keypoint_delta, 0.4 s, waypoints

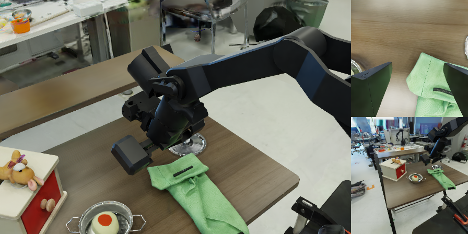R -48 483 535, -31 89 33, 71 -1 70, 60. Camera 576, 0 59 81, 100 0 0

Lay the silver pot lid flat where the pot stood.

R577520614513499537531499499
